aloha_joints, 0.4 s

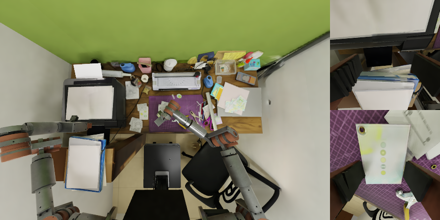R joints -20 93 36 -50 53 98 14, 485 -27 41, 1 5 -100, 66 -75 -3, 59. L joints -154 -49 124 -113 -85 130 -71, 433 430 272, 0 -1 -100, -3 -100 1, 72. Camera 462 -37 897, 9 0 -100, 0 -100 0
[-2.687, -0.847, 2.160, -1.978, -1.491, 2.261, -1.239, 1.00, -0.343, 1.617, 0.621, -0.879, 0.930, 1.714, 0.241, 0.82]

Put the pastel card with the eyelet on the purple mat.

[-2.687, -0.847, 2.160, -1.978, -1.491, 2.261, -1.239, 1.00, -0.345, 1.665, 0.552, -0.916, 0.972, 1.692, -0.108, 0.77]
